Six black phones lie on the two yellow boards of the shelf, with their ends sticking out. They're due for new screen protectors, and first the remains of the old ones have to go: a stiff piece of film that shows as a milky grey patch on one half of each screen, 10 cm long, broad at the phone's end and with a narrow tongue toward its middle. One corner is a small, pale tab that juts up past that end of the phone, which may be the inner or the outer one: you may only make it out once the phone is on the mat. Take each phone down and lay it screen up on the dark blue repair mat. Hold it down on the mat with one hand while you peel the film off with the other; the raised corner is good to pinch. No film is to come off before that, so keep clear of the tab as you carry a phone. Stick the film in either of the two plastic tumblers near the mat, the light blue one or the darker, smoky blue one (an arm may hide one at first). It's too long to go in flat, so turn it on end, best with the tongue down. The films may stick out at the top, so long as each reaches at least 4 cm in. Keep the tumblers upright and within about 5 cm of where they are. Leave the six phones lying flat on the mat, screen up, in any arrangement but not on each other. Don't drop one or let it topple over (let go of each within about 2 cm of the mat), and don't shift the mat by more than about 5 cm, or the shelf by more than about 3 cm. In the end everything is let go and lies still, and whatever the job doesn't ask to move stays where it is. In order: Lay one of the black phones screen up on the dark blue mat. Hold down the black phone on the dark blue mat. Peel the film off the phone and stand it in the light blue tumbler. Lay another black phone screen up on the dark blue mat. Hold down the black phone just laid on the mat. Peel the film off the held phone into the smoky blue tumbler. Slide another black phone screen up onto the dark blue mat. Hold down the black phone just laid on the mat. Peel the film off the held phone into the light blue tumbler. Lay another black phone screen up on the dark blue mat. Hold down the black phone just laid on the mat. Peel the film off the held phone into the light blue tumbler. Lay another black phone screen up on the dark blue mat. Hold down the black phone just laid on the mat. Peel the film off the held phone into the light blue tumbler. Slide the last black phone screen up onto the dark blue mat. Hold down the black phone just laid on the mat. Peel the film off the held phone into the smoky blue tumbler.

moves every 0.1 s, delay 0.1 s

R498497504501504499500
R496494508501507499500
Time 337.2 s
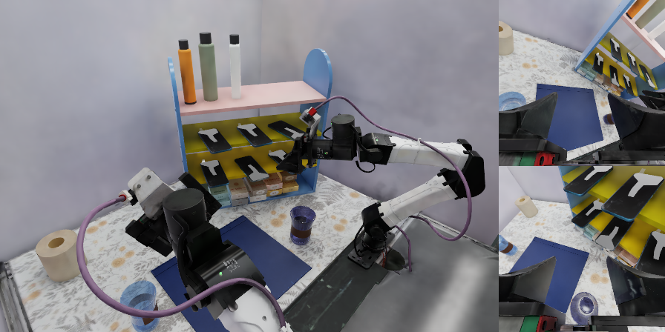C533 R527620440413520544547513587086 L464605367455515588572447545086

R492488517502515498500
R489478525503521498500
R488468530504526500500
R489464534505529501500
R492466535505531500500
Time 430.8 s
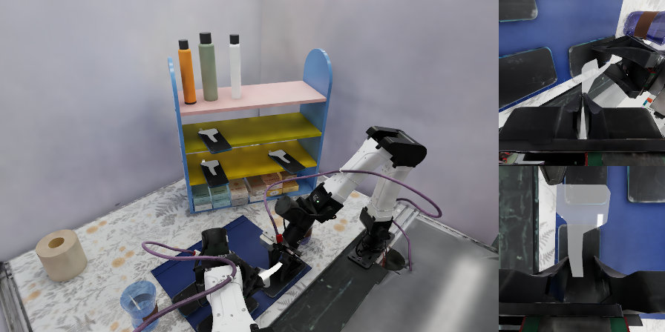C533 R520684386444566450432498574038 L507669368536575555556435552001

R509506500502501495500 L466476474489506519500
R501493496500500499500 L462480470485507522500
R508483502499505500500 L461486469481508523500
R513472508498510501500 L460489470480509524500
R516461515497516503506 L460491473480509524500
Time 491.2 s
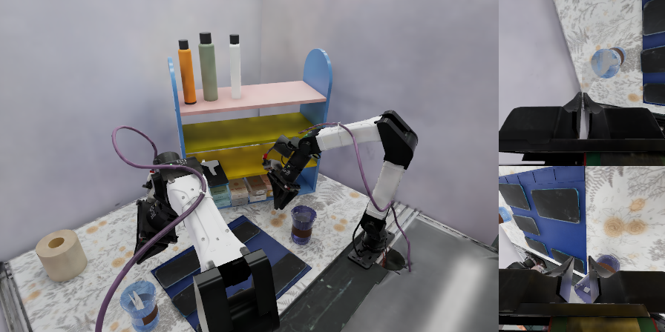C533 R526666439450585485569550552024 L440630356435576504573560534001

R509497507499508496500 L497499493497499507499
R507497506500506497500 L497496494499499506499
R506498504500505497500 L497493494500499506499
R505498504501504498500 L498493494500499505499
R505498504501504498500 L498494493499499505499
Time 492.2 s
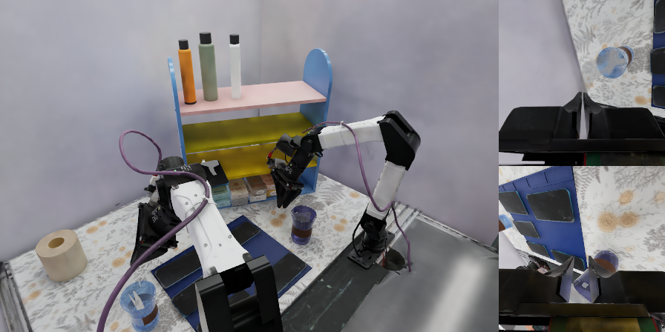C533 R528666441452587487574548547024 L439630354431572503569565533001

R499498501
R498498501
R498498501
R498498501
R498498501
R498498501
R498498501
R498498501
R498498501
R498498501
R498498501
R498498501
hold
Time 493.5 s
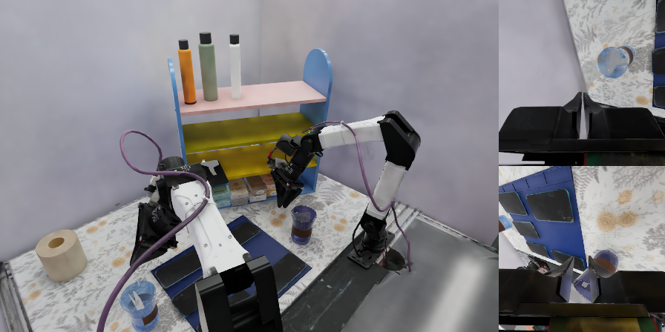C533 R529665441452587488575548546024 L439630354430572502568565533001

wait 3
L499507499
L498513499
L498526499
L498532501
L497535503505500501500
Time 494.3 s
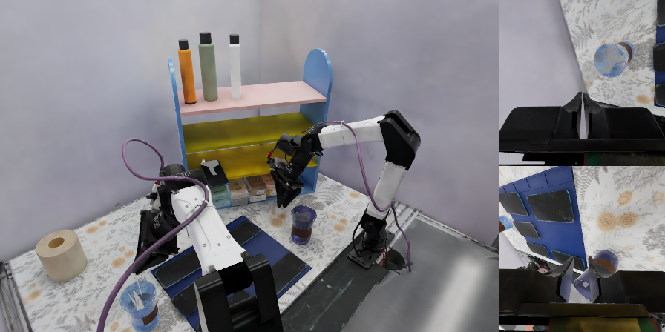C533 R528665441452587488575548546024 L439636353432573499570565529001

L496534506506500502500
L495531508507500502500
L495529509508500502500
L495522509508500502500
L495515509508499503500
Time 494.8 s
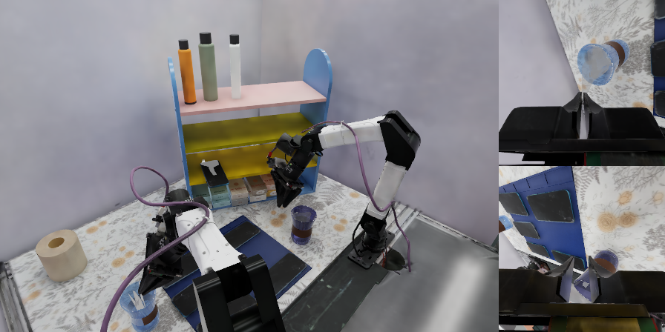C533 R528665441452587488575548546024 L440651351432574498571565528001

L495506509507499503526
L495501508507499502525
L500492506508500503521
L504486504509501503500
L513473508513503505506
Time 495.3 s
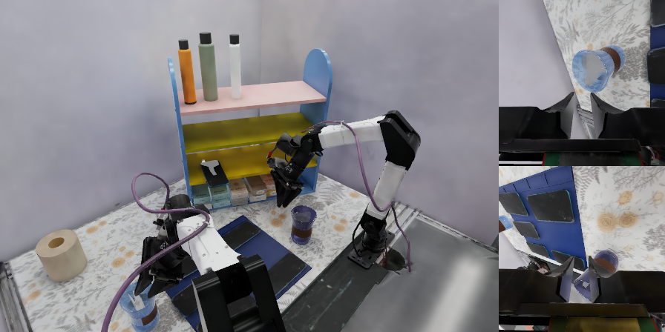C533 R528665441452587488575548546024 L439653352431572502569565531026

L520462512517504506505
L523463524519505506522
L520465531520504506519
L516471535519502505513
L513479539518501504522
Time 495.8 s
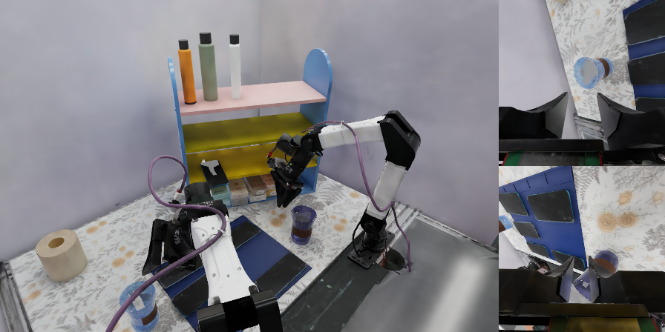C533 R528665441452587488575548546024 L448643361429567522570563534049

L510481545520501503521
L508483551521501503515
L505484542519500503500
L505483545520501502513
L506481548521501501512
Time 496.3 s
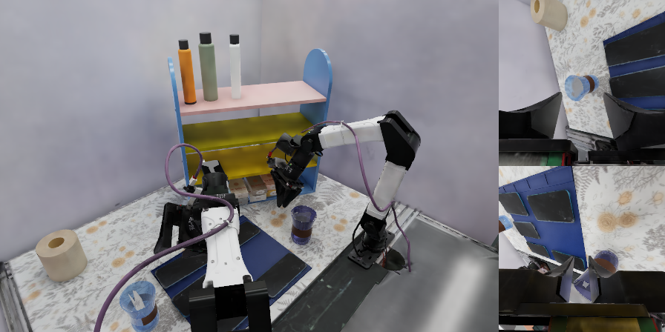C533 R528665441452587488575548546024 L453642373430562534571560538072

L509481555522502500508
L508482547520502500500
L508483547520502499500
L509482549521503498500
L512482556523505497500
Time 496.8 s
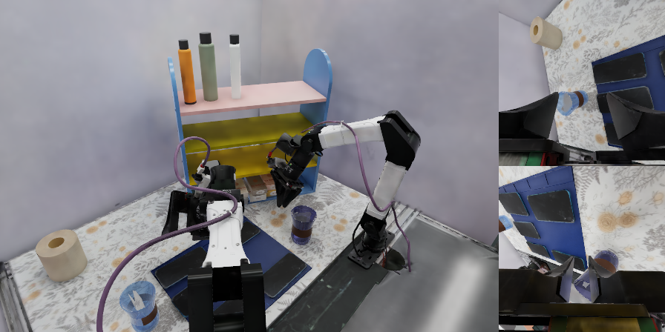C533 R528665441452587488575548546024 L456641386431557545572554542082

L511484549520504497500
L513482551522505496500
L513479553523506495500
L516477560525507494500
L514478553523506494500
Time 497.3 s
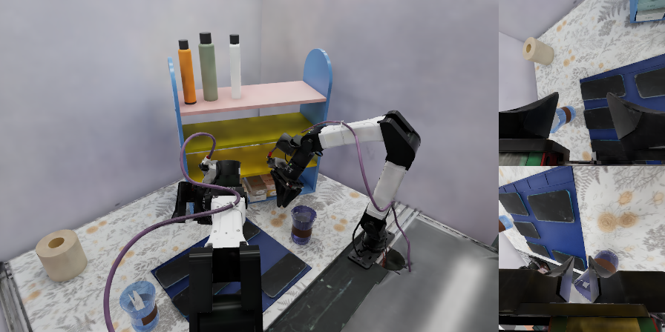C533 R528665441452587488575548546024 L459641400435551556576547545082

L515477554523507494500
L516476555523507493500
L518475561524508493500
L517476553522507493500
L518477553522508492500
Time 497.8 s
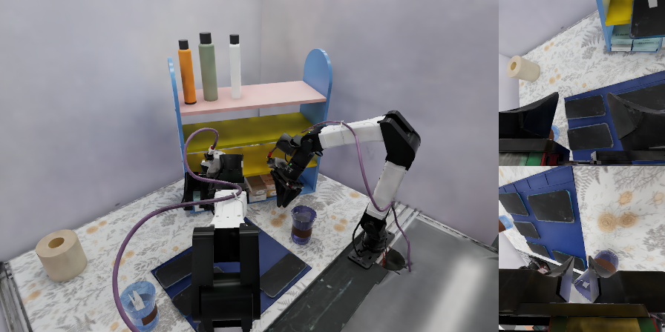C533 R528665441452587488575548546024 L464640418443544569582534546082

L518477553522509491500
L520475560523510490500
L518477550520509492500
L518480550519509491500
L519481551518510490500
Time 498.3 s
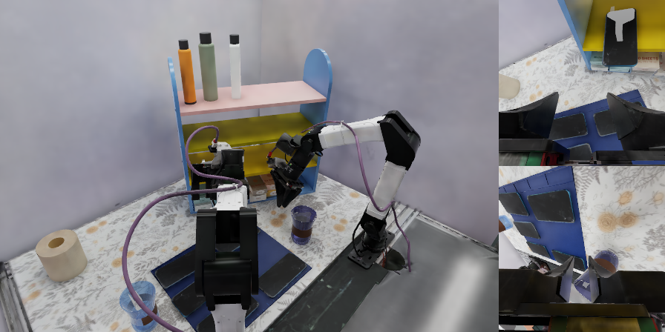C533 R528665441452587488575548546024 L468640431451539578587523544082

L519481557518510489500
L516485560516510489500
L512486559515510490500
L508485553514509491500
L503483550514507492500
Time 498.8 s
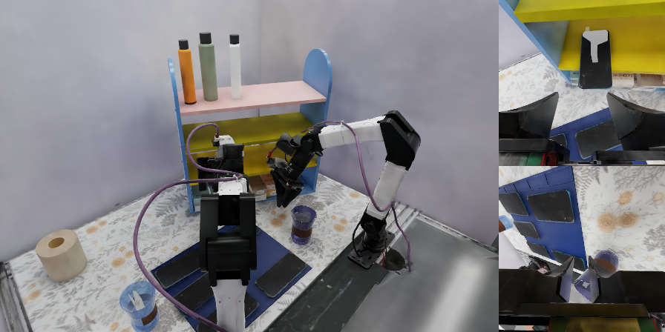C533 R528665441452587488575548546024 L473642448462536585592511536082

L496481545514505494500
L491479542514503495500
L492480531513503496500
L494485525511502497500
L496487521510502497500
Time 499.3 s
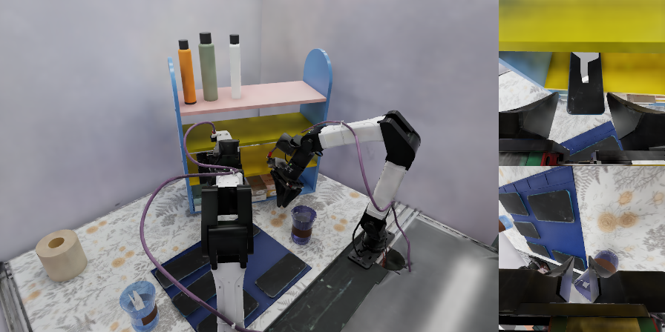C533 R528665441452587488575548546024 L472645461467534588594505533082

L496488521510502497500
L495489520509502497500
L495487517509501498500
L495486515509501498500
L496485514509501498500
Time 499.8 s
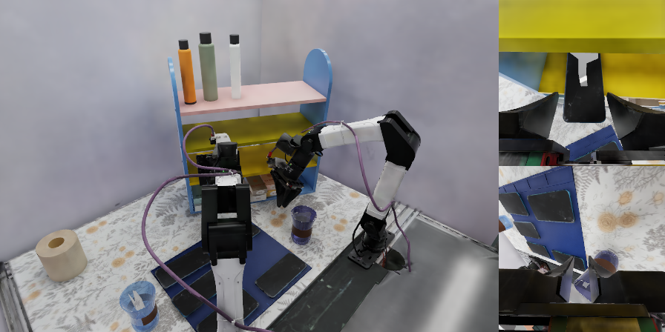C533 R528665441452587488575548546024 L472648464468534588594504533082

L496487513508501498500
L496489513508501498500
L496487512508501498500
L496484511508501498500
L496482511509501498500
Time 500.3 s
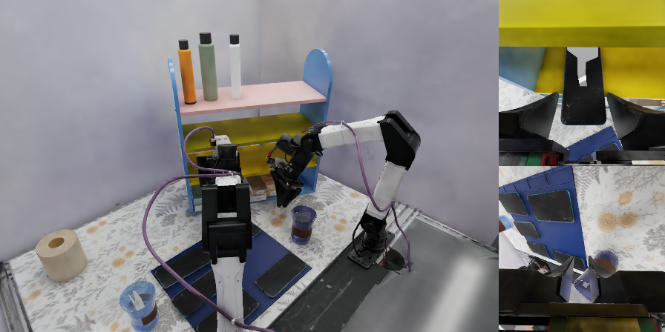C533 R528665441452587488575548546024 L472650464468535588595504532082

L496482511509501498500
L496482511509501498500
L496482510508501498500
L497484509507500498500
L498487507506500499500
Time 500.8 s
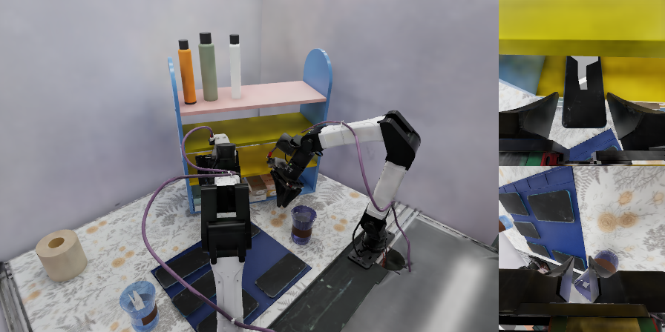C533 R528665441452587488575548546024 L471648466469532590595502532082

L501493504503500499500
L501499502
L501502500
L501502499
L501503499
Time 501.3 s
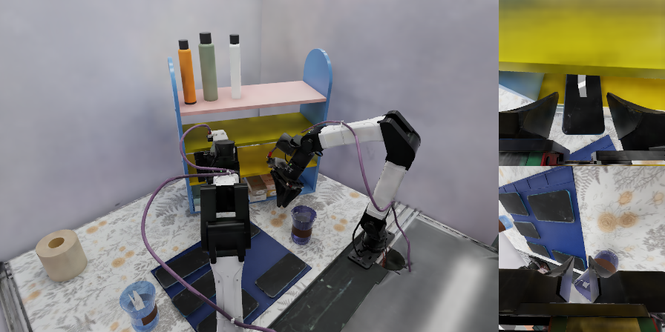C533 R528665441452587488575548546024 L471645467469528591595499532082

L501502499
L500502499
L500502499
L500502499
L500503498
L501503498
L501503499
L501502499
hold
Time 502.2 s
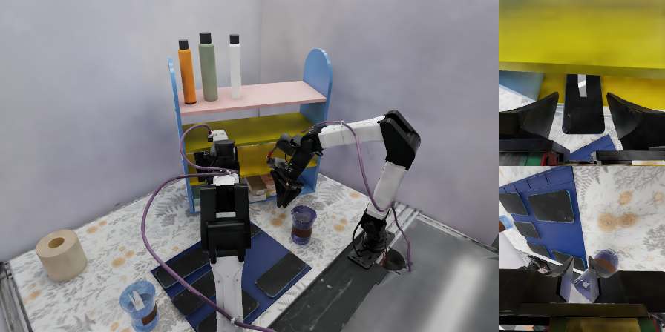C533 R528665441452587488575548546024 L471645467469529591595500532082

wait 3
L499507502
L499513503500499501500
L499519503
L499522503
L498520501
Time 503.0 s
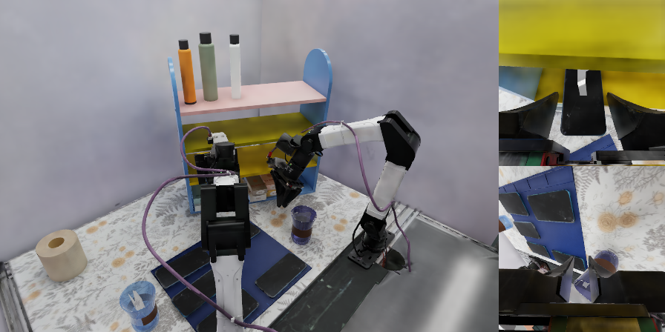C533 R528665441452587488575548546024 L471650468469530590595500532082

L497518500
L498514500
L498514499
L498514498499499500473
L498514497499499500473
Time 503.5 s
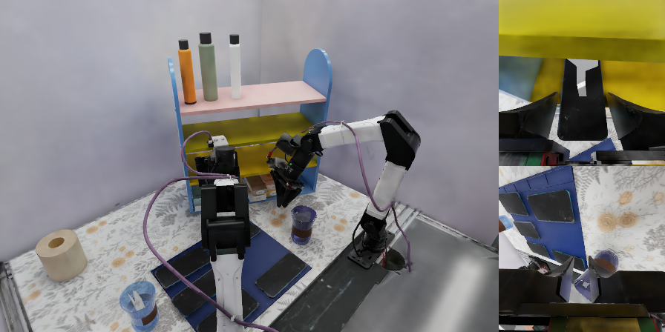C533 R528665441452587488575548546024 L470651469469527591595499532078

L498511497498499500476
L499508497498499500477
L499498496498499500477
L499489495498499500477
L502480487
L505471479
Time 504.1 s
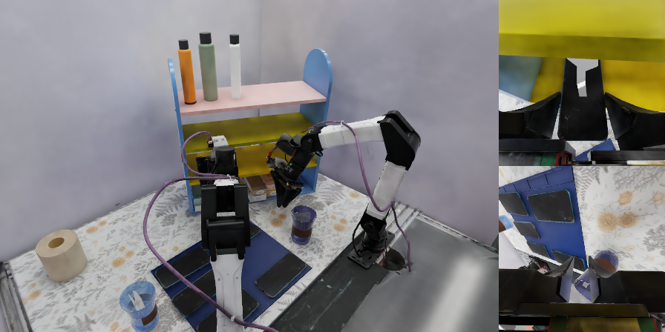C533 R528665441452587488575548546024 L470651469469527591595499532074

L509469466
L513468455499500500490
L513469460
L515469461504502501490
L514470461506503501490
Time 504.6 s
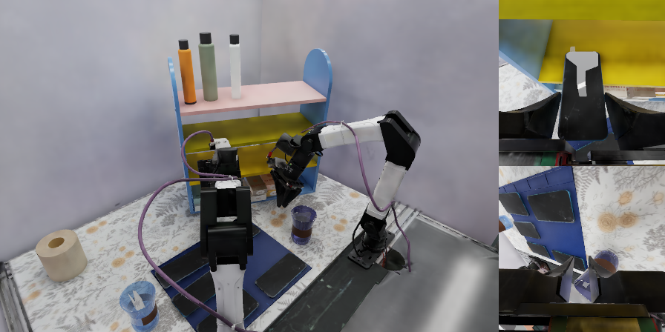C533 R528665441452587488575548546024 L474649456470535589595501531074

L514470459507504501490
L517471459508508501490
L520474462509511500490
L522476465510514500490
L524482467510519501490
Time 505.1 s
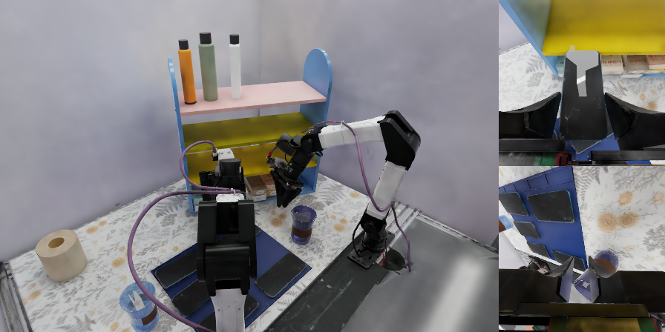C533 R528665441452587488575548546024 L478651439476538589597501526074

L525484471512523501490
L519477483513519501490
L518478485514522501490
L517478485515524501490
L519485477514527501490
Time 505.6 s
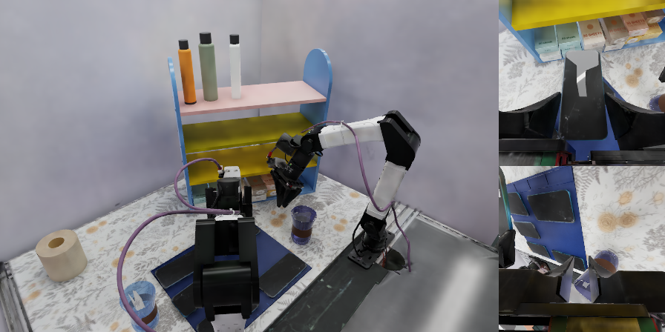C533 R528665441452587488575548546024 L486658426500540592600497502074

L523488474514530501490
L526488475514532501490
L528488475515533501490
L528490474515534501490
L529491472515534501490
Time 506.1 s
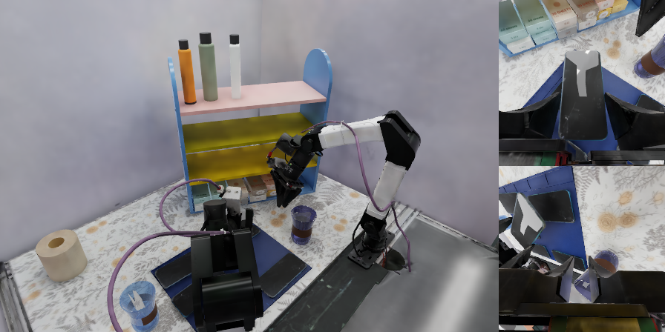C533 R528665441452587488575548546024 L493667413530539587595492471074

L528496473515533501490
L526500475514532501490
L521495484514525501490
L515501490512520501490
L512506494511516502490
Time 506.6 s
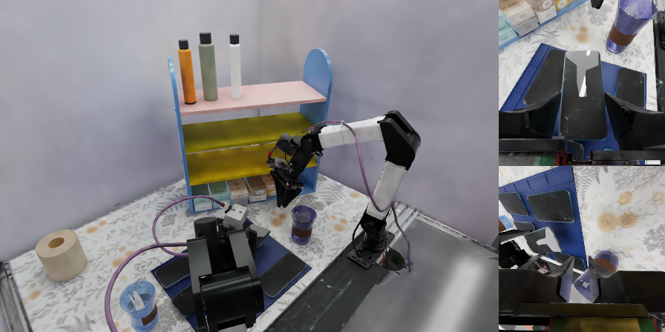C533 R528665441452587488575548546024 L500673404554534577583492445074

L509509495510514502490
L506504496509511501490
L504499499509509501490
L503497501510508501490
L504498501509507501490
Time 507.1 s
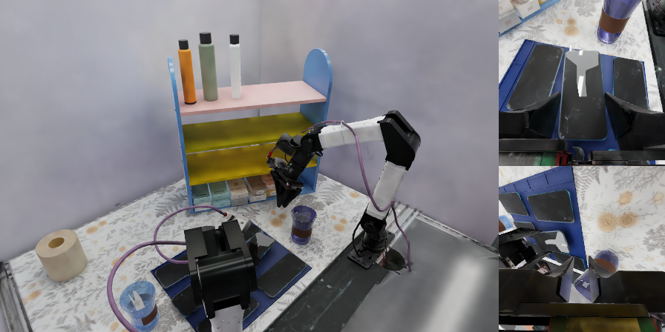C533 R528665441452587488575548546024 L501679403561533572578493438074

L503500500508506501490
L503498499507506501490
L503497500508506501490
L502498500507505501490
L502498500507505500490
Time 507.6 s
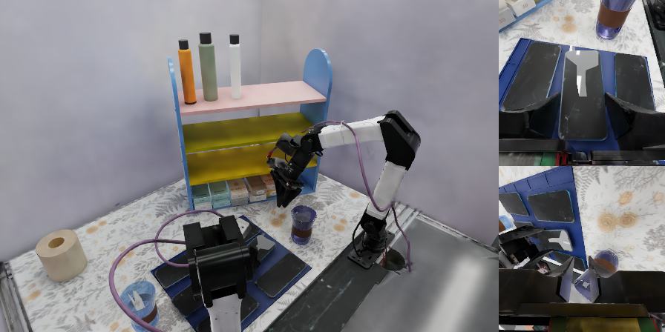C533 R528665441452587488575548546024 L501683403562532571577494436074

L502496499507505500490
L502493500507505500490
L503490500507504500490
L503490500506504500490
L503490499506504500490
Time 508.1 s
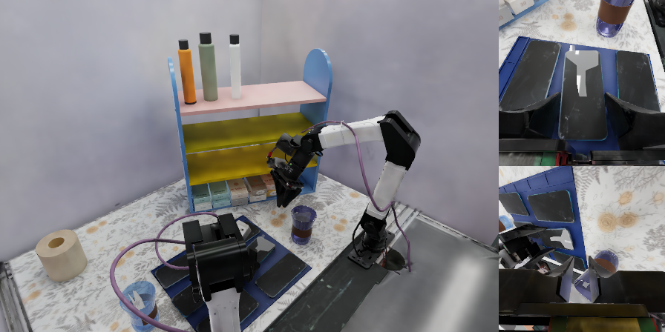C533 R528665441452587488575548546024 L501684403563532571576494436074

L503491499505504500490
L503492499505504500490
L502493500504503500490
L501494500503502501490
L500496500
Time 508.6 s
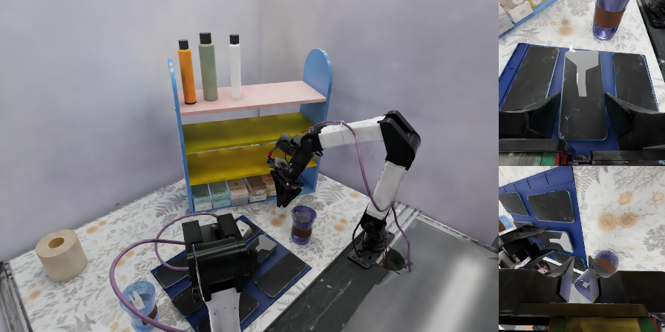C533 R528665441452587488575548546024 L502682403565528570574497433074

L499498500
L499498500
hold
hold
hold
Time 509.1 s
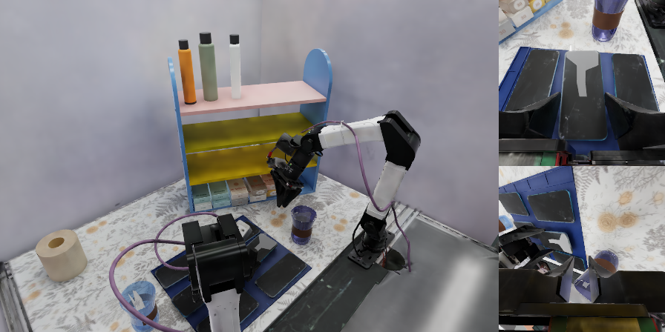C533 R528665441452587488575548546024 L502681403566528570573499432074

L500502499
L500503499
L500502499
hold
hold
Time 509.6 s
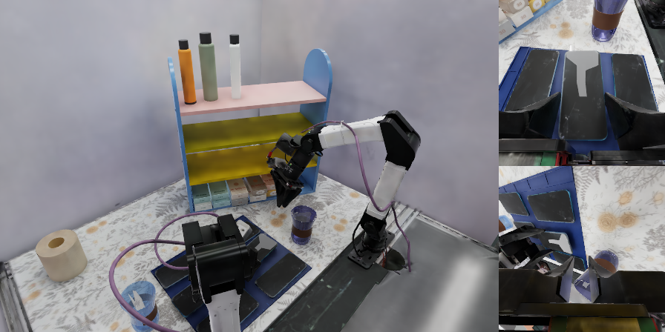C533 R528665441452587488575548546024 L502681403566528570573498432074

hold
hold
hold
L500504501498499502490
L500507502496499503490
L500512502496499504490
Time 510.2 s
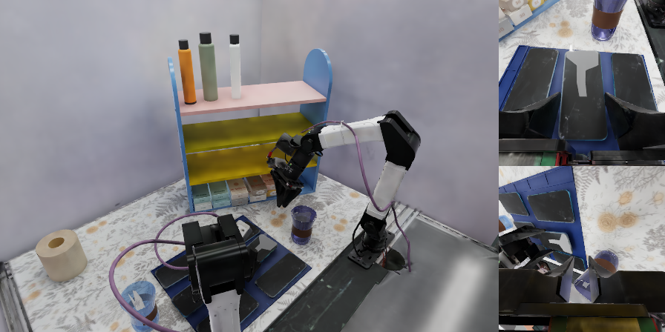C533 R528665441452587488575548546024 L502682402565529570574497432074

L499514504496499504490
L499513506498500504490
L500514506499500503490
R498504496500498500500 L501512506499500502514
R495507493500495500500 L501509506
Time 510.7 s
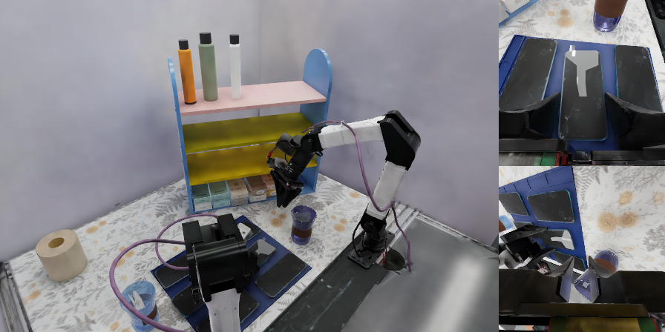C533 R528665441452587488575548546024 L501686402564533570574498433074

R489515486499490500500 L501506505499500501512
R485521480499485499500 L501505505
R481525474499482499500 L501496505
R480524474499481500500 L501488505
R484514482500486502500 L501488504
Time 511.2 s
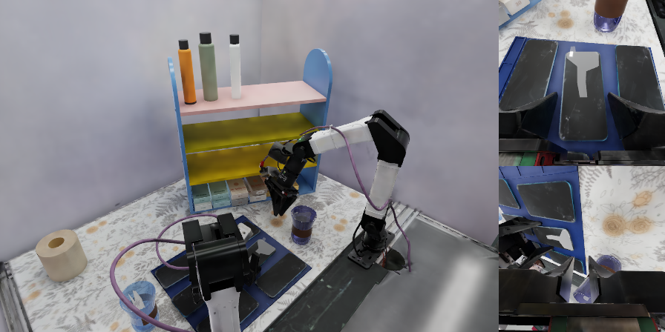C533 R525672436457588480571546554024 L501685402564533570574498433086

R484510486501488504500 L506487508494500504483
R485508488501490504500 L510493511490500506483
R486507488501491504500 L510499510488499507488
R488508488500493502500 L509506508487498507479
R491506490501495502500 L506514505486497507480
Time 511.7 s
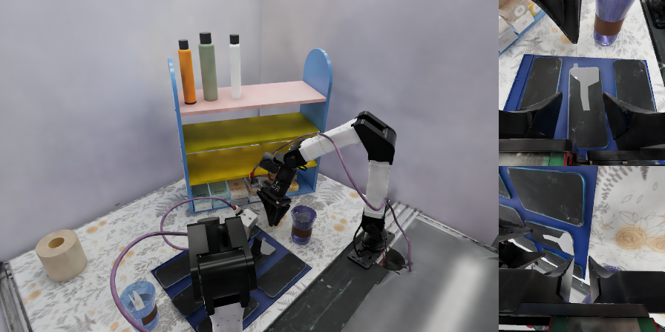C533 R520678431460588474563547561024 L504677407563538568573501432063

R492504492501496502500 L505516505487497507486
R493504492501496502500 L505515506488498507500
R494505493500497501500 L503516505489497506500
R495506493 L504516505489498506491
R495506493 L504518505489498506491
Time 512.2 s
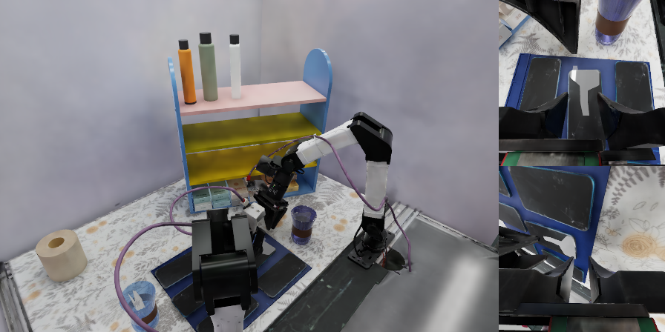C533 R518680429459587474561548563023 L506677409560546565574501432048

R495505493 L504518505490498505494
R496504493 L502517503492498504500
R498503494 L500515500493498503500
R499502495 L499513500494499502500
R500502496 L500512501495499502500
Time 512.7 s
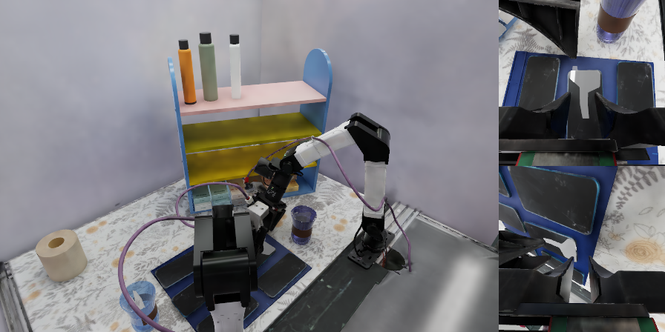C533 R517681428459587474560548564023 L507679410557552563574500433040

R500502495 L500511502495499502500
R500502495 L501510501496499501500
R501502496 L501507500
R501502497 L500503499
R502502499
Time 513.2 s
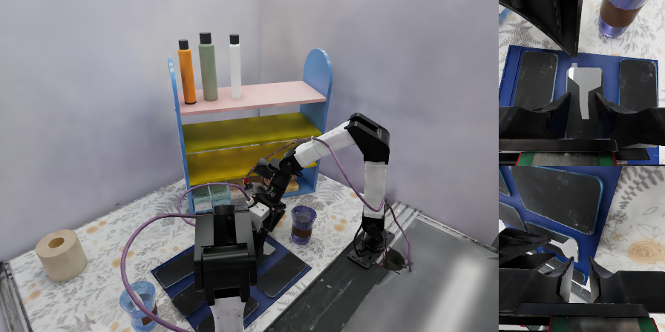C533 R517681428459587473559548565023 L507682410556555562575498434040

R502502499
R502502499
R502501499
R502502499
R502501499
R502502499
R502501499
R502501500
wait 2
L500503497
L500508493
R496503497500499500500 L500513494
R491505493500498501500 L500518494
R489506491 L500518493499499500500
